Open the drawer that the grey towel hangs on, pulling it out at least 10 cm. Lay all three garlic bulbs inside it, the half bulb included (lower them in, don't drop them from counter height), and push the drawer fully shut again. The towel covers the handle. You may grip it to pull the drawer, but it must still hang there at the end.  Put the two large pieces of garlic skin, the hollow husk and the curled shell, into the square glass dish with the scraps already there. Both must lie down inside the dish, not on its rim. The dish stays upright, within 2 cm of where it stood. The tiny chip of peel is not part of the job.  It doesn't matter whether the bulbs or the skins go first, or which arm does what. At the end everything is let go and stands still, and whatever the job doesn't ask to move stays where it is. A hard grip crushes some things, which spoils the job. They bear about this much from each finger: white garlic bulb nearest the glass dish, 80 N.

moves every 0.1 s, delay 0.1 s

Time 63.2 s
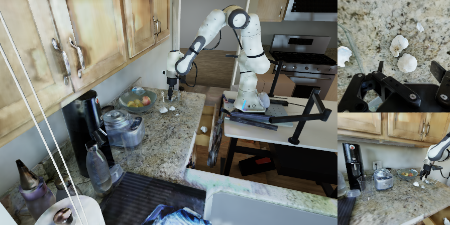C531 R503664568494600498489497401087e594523555

R509511503502498493500
R508510502502499494500
R505508501502499495500
R502505500
hold
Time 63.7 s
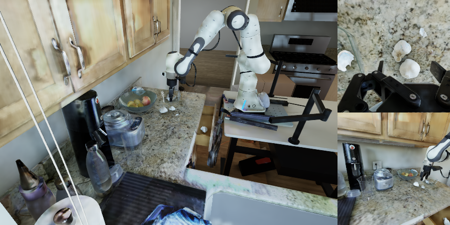C531 R505667568500600500491500400087e593524554

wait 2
R501498500
R501498500
R501498499
R501498499
R501498499
R501498499
R501498499
R501510500499496501500
R501522500499493501500
R501534501499492501494
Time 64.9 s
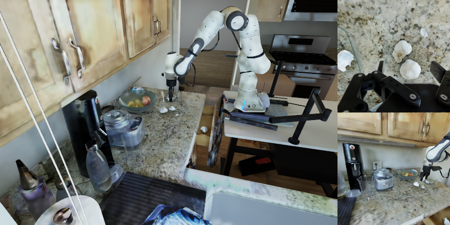C531 R505667568501600501492501400087e591526553

R500545502499492501494
R497548503499495502500
R495546503499497503500
R492540502499498503500
R490534502499498503500
